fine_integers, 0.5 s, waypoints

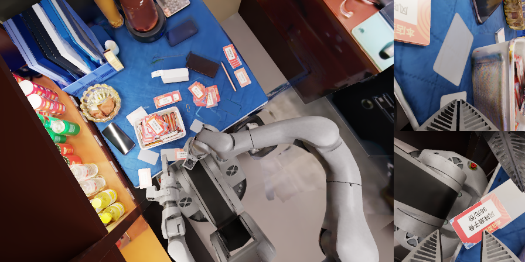R 436 -42 38, -3 21 -98, 90 44 7, 55. L 495 80 17, 76 -29 -58, 53 -24 82, 0. Camera 432 -63 1080, 8 -6 -100, -56 -83 0
43559,-4166,3821,-15764,-25498,-2421,5521,49463,7986,1689,18932,12617,6845,0

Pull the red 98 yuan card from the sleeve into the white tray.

44802,-2499,4985,-4808,-31442,-212,5718,49493,7974,1700,18933,12619,6848,280
